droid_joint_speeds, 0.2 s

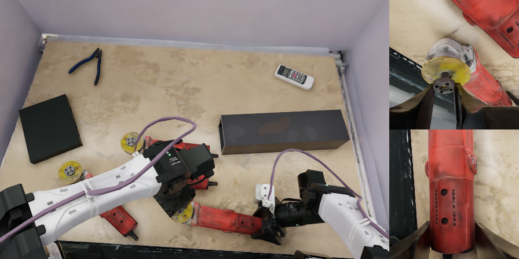R joints -3 77 25 -53 -52 -87, 117 -203 32, -7 81 -58, 94 -14 -30, 50. L joints -57 104 84 -71 0 -101, 149 4 106, -3 5 -100, 68 -73 -6, 27. Camera 42 -24 822, 41 -1 -91, 3 -100 2

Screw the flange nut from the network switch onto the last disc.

[0.00, 0.00, 0.00, 0.00, 0.00, 0.00, 0.90, 0.02, 0.05, 0.00, -0.01, 0.03, -0.01, 1.00]
